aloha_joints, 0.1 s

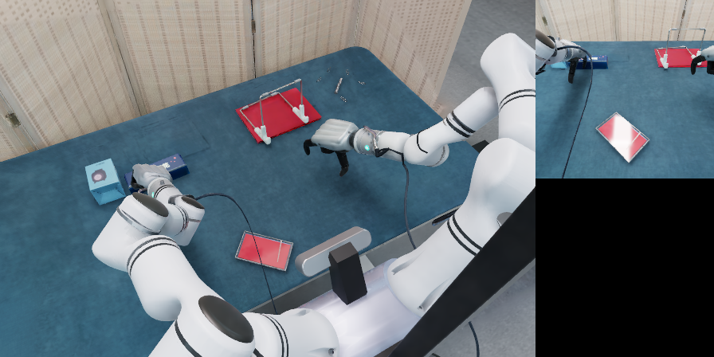R joints 46 -69 8 -106 -37 48 -52, 412 -225 95, -12 28 -95, 92 39 0, 98, tips -23 72 133, -35 158 136, -34 87 88, -48 86 75, -63 84 62. L joints -76 -104 -1 -49 -7 45 48, 547 196 25, -9 1 -100, 98 -16 -9, 99, tips 13 75 133, 27 165 136, 35 91 91, 42 91 65, 60 93 55. Camera -133 231 940, 53 -28 -80, -46 -89 1
[-1.321, -1.814, -0.021, -0.863, -0.130, 0.787, 0.831, 0.95, 0.013, 0.075, 0.133, 0.027, 0.165, 0.136, 0.035, 0.091, 0.091, 0.042, 0.091, 0.065, 0.060, 0.093, 0.055, 0.801, -1.197, 0.132, -1.850, -0.644, 0.844, -0.912, 0.94, -0.023, 0.072, 0.133, -0.035, 0.158, 0.136, -0.034, 0.087, 0.088, -0.048, 0.086, 0.075, -0.063, 0.084, 0.062]

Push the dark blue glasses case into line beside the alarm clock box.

[-1.325, -1.831, -0.024, -0.810, -0.140, 0.750, 0.842, 0.99, 0.013, 0.075, 0.133, 0.027, 0.164, 0.136, 0.035, 0.091, 0.091, 0.042, 0.091, 0.065, 0.060, 0.093, 0.055, 0.801, -1.197, 0.132, -1.850, -0.644, 0.844, -0.912, 1.00, -0.023, 0.072, 0.133, -0.035, 0.157, 0.136, -0.034, 0.087, 0.088, -0.048, 0.086, 0.075, -0.063, 0.084, 0.062]
